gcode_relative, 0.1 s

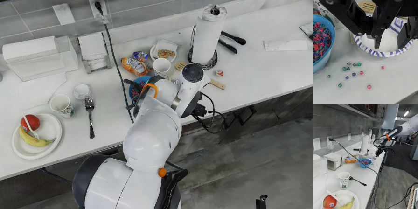R 601 -241 112, 25 -5 -97, -16 -99 1, 33. Camera 101 -113 1037, 45 0 -89, 1 -100 0

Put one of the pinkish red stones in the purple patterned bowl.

G91 G1 X-6.4 Y-0.3 Z-5.8 A-0.3 B-1.8 C0.2 S25.3
